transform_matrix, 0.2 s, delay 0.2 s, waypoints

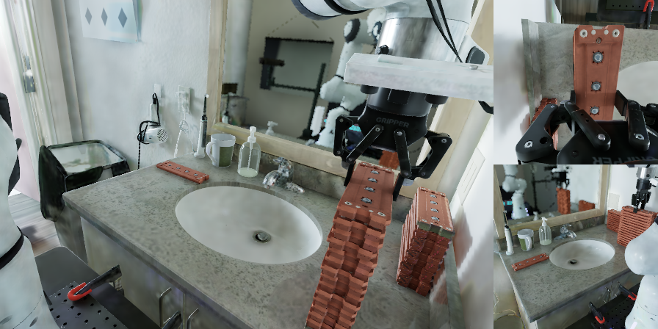R 357 -366 242, 0 -1 -100, -2 100 -1, 61. Camera -44 -374 401, 81 45 -38, 52 -85 11
matrix: -1.000 -0.023 -0.001 0.357 -0.023 1.000 -0.006 -0.366 0.001 -0.006 -1.000 0.242; gripper: 0.061

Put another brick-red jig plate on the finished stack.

matrix: -1.000 -0.025 0.000 0.358 -0.025 1.000 -0.002 -0.363 0.000 -0.002 -1.000 0.242; gripper: 0.074
